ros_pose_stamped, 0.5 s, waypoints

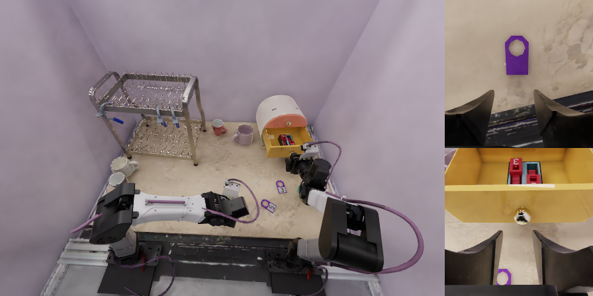R 396 -346 132, 96 13 -23, 12 -99 -3, 45. L 147 -35 58, 47 -12 -87, -28 -96 -2, 60. Camera -91 -47 801, 63 4 -78, 4 -100 -1
right_pose: {position: {x: 0.3960, y: -0.3458, z: 0.1323}, orientation: {x: -0.784, y: -0.039, z: -0.618, w: 0.050}}
right_gripper: {position: 0.0445}
left_pose: {position: {x: 0.1469, y: -0.0352, z: 0.0577}, orientation: {x: 0.958, y: -0.138, z: 0.251, w: 0.026}}
left_gripper: {position: 0.0598}

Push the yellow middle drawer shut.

right_pose: {position: {x: 0.4531, y: -0.3453, z: 0.1523}, orientation: {x: -0.762, y: -0.039, z: -0.645, w: 0.038}}
right_gripper: {position: 0.0439}
left_gripper: {position: 0.0596}
